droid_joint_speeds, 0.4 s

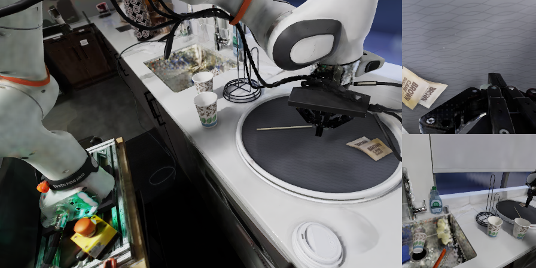R joints -18 34 -2 -96 2 136 -51, 664 -235 265, 8 -3 -100, -51 86 -7, 0. Camera 264 -495 676, 19 71 -67, 90 -40 -16

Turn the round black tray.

[-0.02, 0.10, 0.00, 0.09, 0.00, 0.01, -0.03, 1.00]
